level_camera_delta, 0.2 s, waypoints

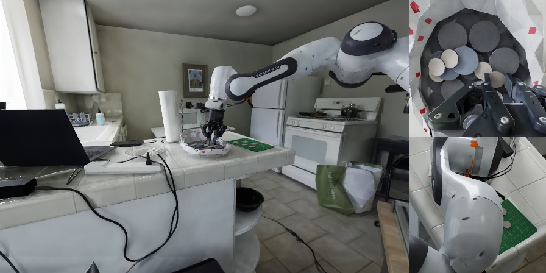R 28 205 812, -16 98 9, 89 10 45, 28. Camera 237, 0 21 98, 100 2 0

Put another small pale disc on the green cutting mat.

R498493500501501500490
